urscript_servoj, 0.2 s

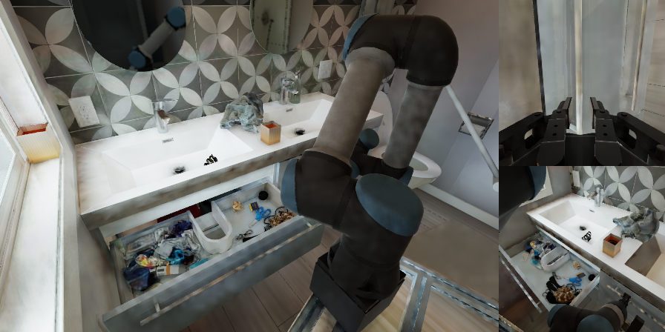R joints -246 -39 121 -194 -49 32, 489 -380 -83, 71 0 -71, -71 0 -71, 22. Camera -154 398 522, 71 -44 -55, -53 -85 0
servoj([-4.2973, -0.6867, 2.1202, -3.3876, -0.8606, 0.5562])
rq_move(188)

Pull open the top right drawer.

servoj([-4.2583, -0.6251, 2.0604, -3.4189, -0.8757, 0.6025])
